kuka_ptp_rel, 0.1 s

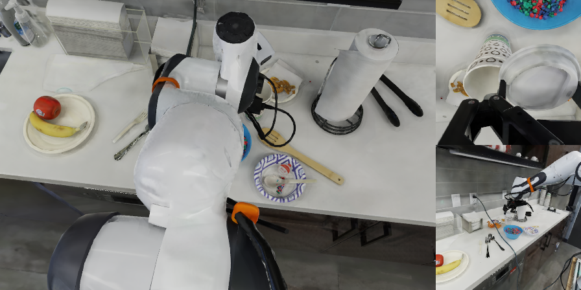R joints -1 20 -8 -107 3 145 0, 704 -109 184, 31 -6 -95, 20 98 0, 76. Camera 162 -67 915, 45 1 -89, 2 -100 0

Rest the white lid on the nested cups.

PTP_REL {A1 -0.72, A2 0.45, A3 0.07, A4 0.61, A5 0.56, A6 -0.01, A7 -1.17}
GRIP(36.0)
